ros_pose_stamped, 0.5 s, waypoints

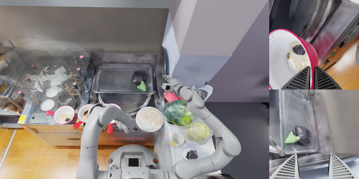R 685 -220 432, 76 33 -57, 63 -14 76, 70. L 478 148 140, 46 34 -82, -65 -50 -57, 9. Camera -94 25 1429, 57 -2 -82, -1 -100 2
right_pose: {position: {x: 0.6849, y: -0.2197, z: 0.4316}, orientation: {x: 0.620, y: 0.633, z: 0.429, w: 0.176}}
right_gripper: {position: 0.0700}
left_pose: {position: {x: 0.4780, y: 0.1483, z: 0.1398}, orientation: {x: -0.854, y: 0.425, z: -0.136, w: 0.268}}
left_gripper: {position: 0.0086}

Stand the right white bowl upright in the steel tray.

right_pose: {position: {x: 0.6849, y: -0.2196, z: 0.4317}, orientation: {x: 0.620, y: 0.633, z: 0.430, w: 0.176}}
right_gripper: {position: 0.0712}
left_pose: {position: {x: 0.4779, y: 0.1513, z: 0.1515}, orientation: {x: -0.857, y: 0.418, z: -0.134, w: 0.270}}
left_gripper: {position: 0.0000}
